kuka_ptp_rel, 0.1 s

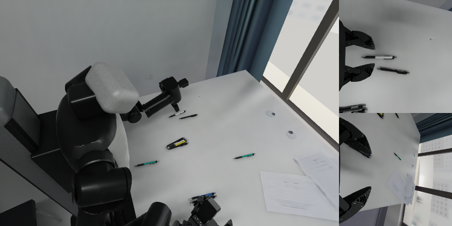R joints 19 -7 -29 -154 18 69 60, 374 -341 231, 79 21 -58, 27 -96 2, 92. L joints -31 0 10 -78 -96 86 -92, 472 364 65, 24 2 -97, 7 -100 0, 43. Camera 107 -495 1070, 23 62 -75, 93 -37 -2

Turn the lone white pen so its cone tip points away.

L: PTP_REL {A1 0.08, A2 -0.01, A3 -0.01, A4 0.33, A5 5.73, A6 -0.07, A7 5.74}
L: GRIP(32.3)
